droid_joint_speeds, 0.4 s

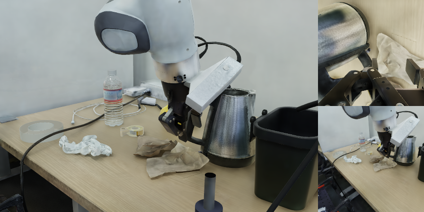R joints 28 -4 -51 -148 51 160 -159, 473 -184 117, 43 12 -89, -90 6 -43, 48. Camera -87 -608 384, 70 65 -29, 68 -73 0

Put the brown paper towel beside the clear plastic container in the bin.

[-0.21, 0.36, 0.29, 0.18, 0.46, -0.13, -0.25, 0.52]
